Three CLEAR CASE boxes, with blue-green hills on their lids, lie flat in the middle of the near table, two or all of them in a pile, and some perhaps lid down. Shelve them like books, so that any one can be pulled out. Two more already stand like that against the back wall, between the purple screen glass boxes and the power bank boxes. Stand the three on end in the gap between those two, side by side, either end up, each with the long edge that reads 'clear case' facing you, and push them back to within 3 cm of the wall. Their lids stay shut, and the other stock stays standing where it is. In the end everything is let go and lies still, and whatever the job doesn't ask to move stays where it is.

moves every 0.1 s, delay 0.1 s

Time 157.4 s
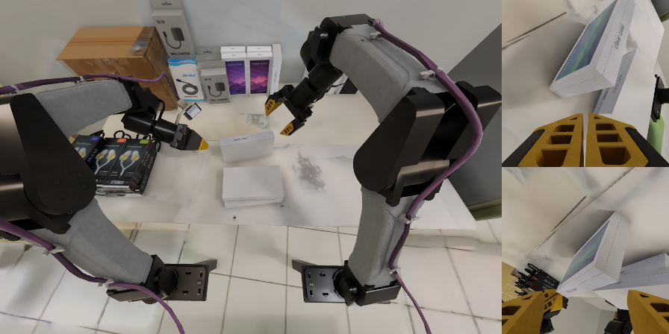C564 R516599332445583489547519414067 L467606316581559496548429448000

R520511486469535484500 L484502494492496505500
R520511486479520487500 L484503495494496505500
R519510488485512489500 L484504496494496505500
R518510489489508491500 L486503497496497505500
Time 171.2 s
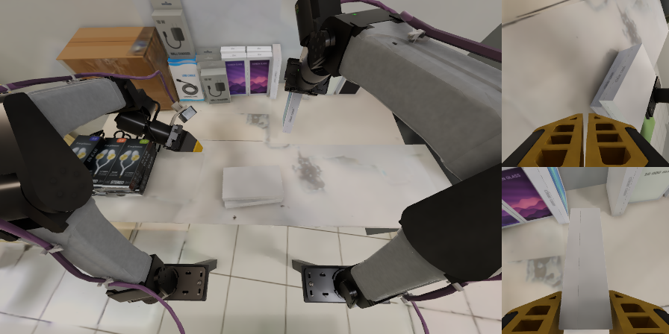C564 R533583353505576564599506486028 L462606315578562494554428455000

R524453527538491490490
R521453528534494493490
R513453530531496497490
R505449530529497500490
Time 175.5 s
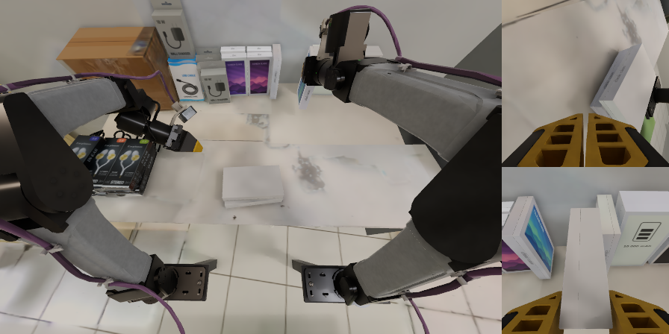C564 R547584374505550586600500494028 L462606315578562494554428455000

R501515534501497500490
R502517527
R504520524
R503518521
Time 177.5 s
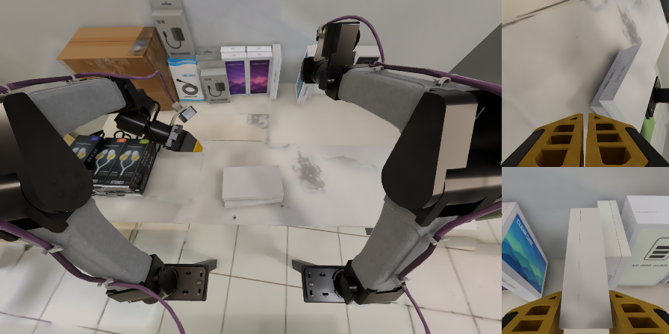C564 R550592384503547588600501496028 L462606315578562494554428455000

R501520502497499499490
R500508500
R499503499
R500503499
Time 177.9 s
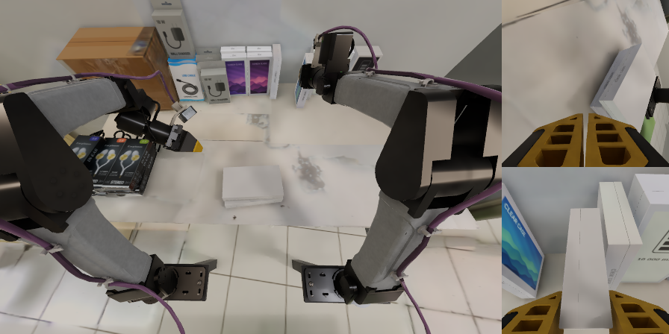C564 R550596385503549587600500497028 L462606315578562494554428455000

R500503499
R500503499
R500503499
R500503499
R500503499
R500502499
R500503499
R500503499
R500504499
R500505499
R500504499499500500522
R500505499498500500522
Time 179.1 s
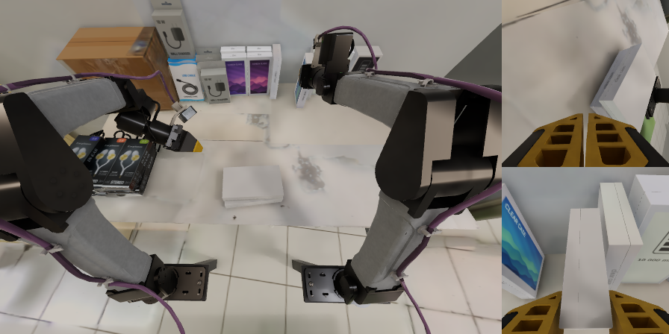C564 R550596385503548588600500497029 L462606315578562494554428455000

R500504499498500500519
R500513495494500500500
R500515493493500500500
R501515493493500500500
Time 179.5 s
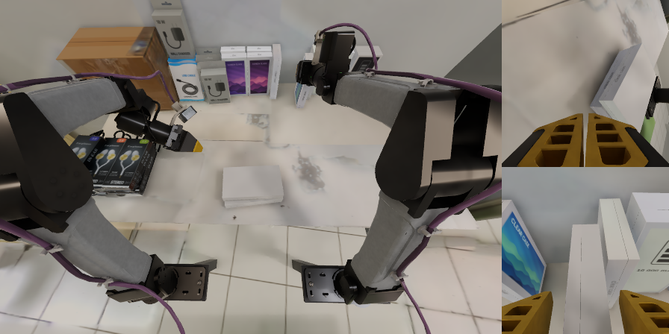C564 R550594386503544590600501497048 L462606315578562494554428455000

R500515482493500500500
R500514470493500500500
R499511460494500500500
R498496458
R496487464504500501500
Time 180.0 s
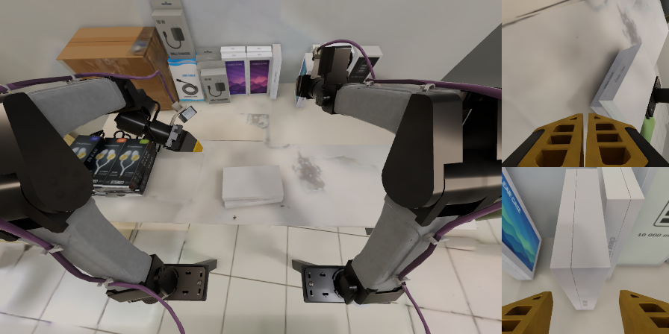C564 R551603376503553585600500497048 L462606315578562494554428455000

R496488470507500501500
R496505482510501500486
R495521491511501500486
R495520498510501500493
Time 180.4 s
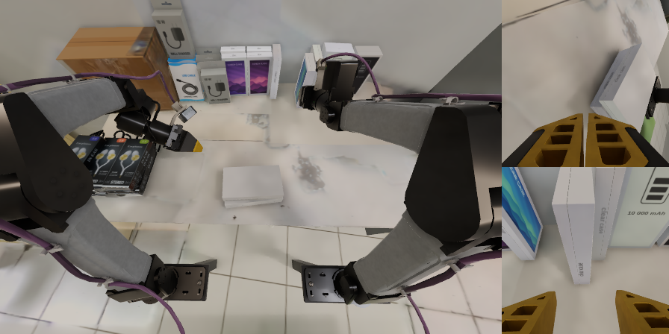C564 R551605367503549587600500497035 L462606315578562494554428455000

R494525507511501500474
R494533513510502500475
R494531509507502499487
R495528512504502499500
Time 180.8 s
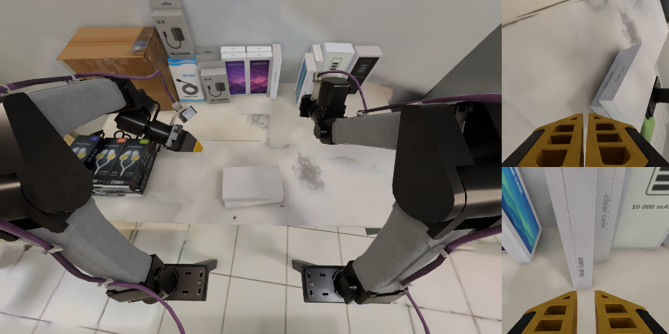C564 R551614370502541591600501497009 L462606315578562494554428455000

R497518517504502499500
R497512523504502499500
R498509527503502499500
R499505525503502499500
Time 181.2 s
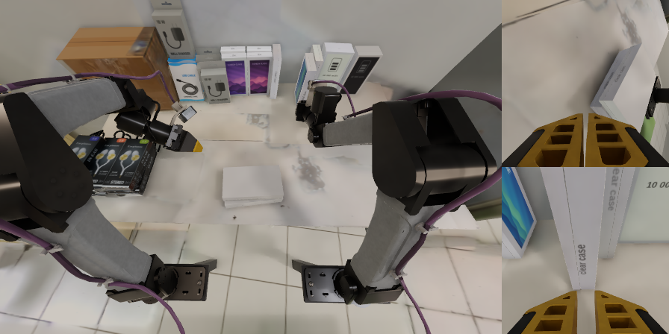C564 R550619376502539592600501497009 L462606315578562494554428455000

R500504523
R500506521
R500510520
R500511521
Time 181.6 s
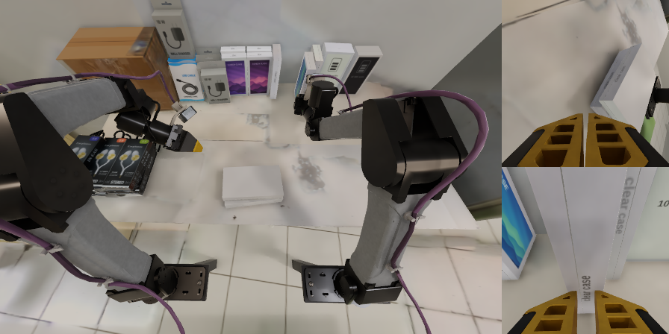C564 R550617383502535593600502497009 L462606315578562494554428455000

R501513520497501499500
R501514520496501499500
R502515519496501499500
R503516513496501498500
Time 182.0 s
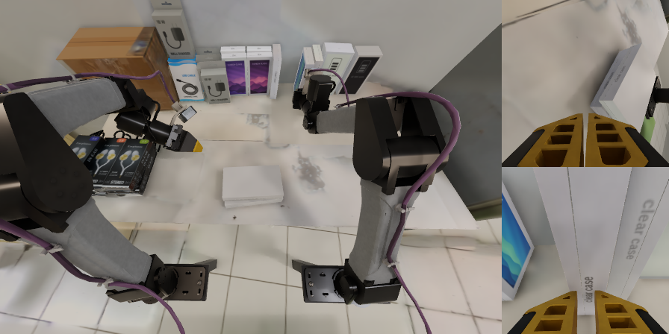C564 R549617390502534594600502497009 L462606315578562494554428455000

R503516506496501498500
R503512486494501499500
R502508471493500500500
R502508471493500500500
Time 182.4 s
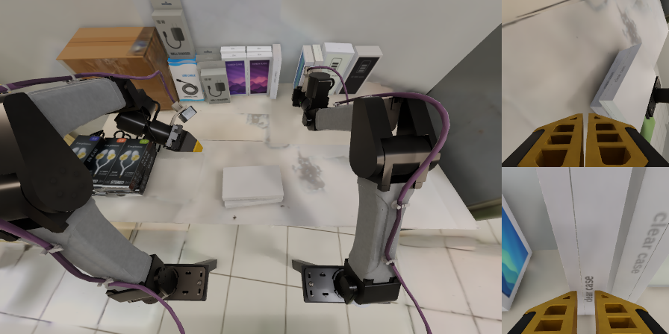C564 R550622386503540592600501497009 L462606315578562494554428455000

R500488469493499504500
R498468469494497508500
R498468470493497508500
R497471465490496510491
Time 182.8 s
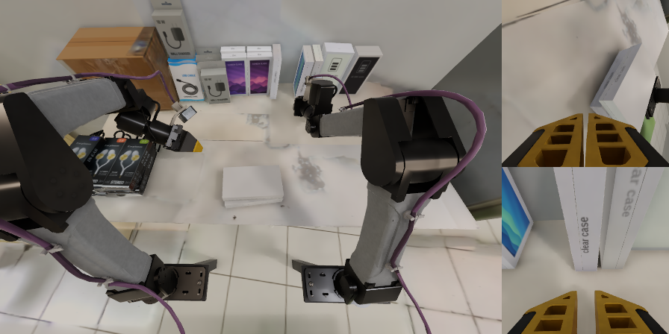C564 R550617379499544590600504499009 L462606315578562494554428455000

R495482460485494512491
R494497458482494512500
R491500455481494513500
R488501451480493514500
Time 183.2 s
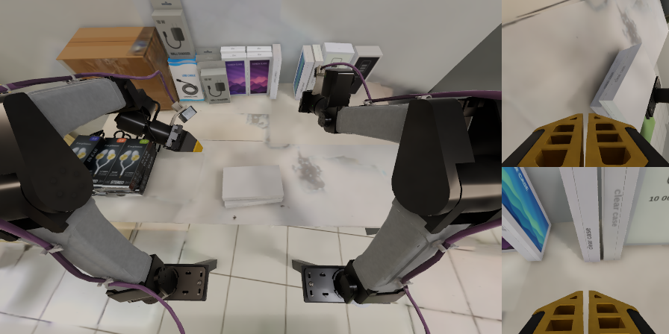C564 R549609370491551585599513503000 L462606315578562494554428455000

R487503452480494513500
R486501450480493513500
R485500448480493514500
R486503449480494513500
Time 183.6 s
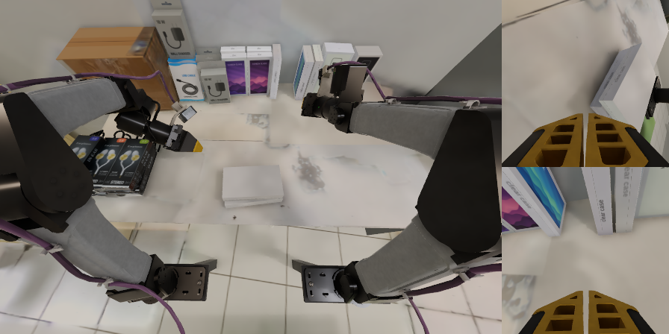C564 R546606357478562575596527506000 L462606315578562494554428455000

R485503447479494513500
R484503445479493514500
R485504447480494513500
R485503444479494513500
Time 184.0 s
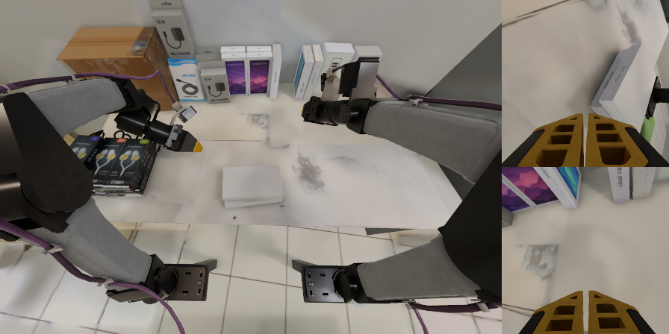C564 R543604347468568566593536507000 L462606315578562494554428455000

R484502443478493514500
R485503445479494513500
R484504443478493514500 L503502494496495499500
R483506439477493515500 L506504488491491499500
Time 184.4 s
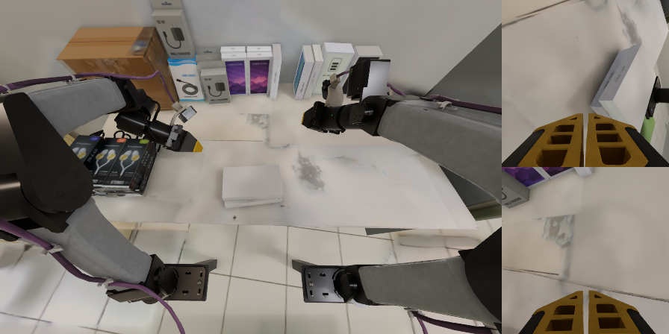C564 R539603335457572554588547507000 L462607314578562494554428456000

R484506444478493513500 L508503486490490499500
R483508442478493514500 L509498488491488499500
R483508440477493515500 L510495489492486499500
R485508444479493513500 L510495490493487499500
